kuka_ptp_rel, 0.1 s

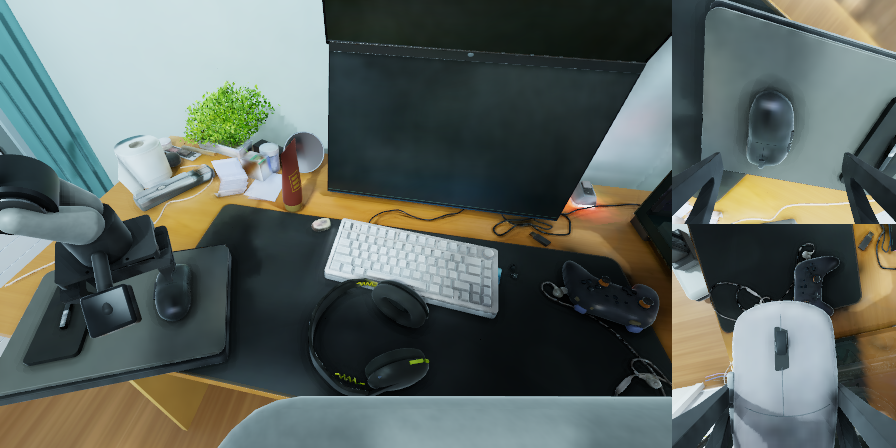R joints -26 149 -22 -104 62 -14 -88, 330 -479 406, 5 21 -98, 91 -41 -5, 60. L joints -94 88 -100 -110 -36 -40 -47, 331 328 155, 12 4 -99, -45 89 -1, 75. Torso joints 560. Base. Camera 64 59 533, 72 0 -70, 0 -100 0

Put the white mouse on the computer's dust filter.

R: GRIP(18.8)
L: GRIP(75.6)
SET_base({forward -0.3, left -4.2, turn_left 0.53})
